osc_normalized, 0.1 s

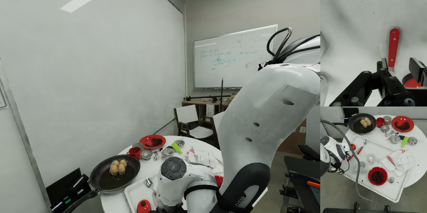R 623 216 66, 26 -19 -95, 57 82 0, 36. Camera 388 543 640, 55 -80 -24, -83 -55 -6

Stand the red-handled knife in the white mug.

[-0.001, 0.000, -0.007, 0.000, 0.000, 0.000, 0.14]
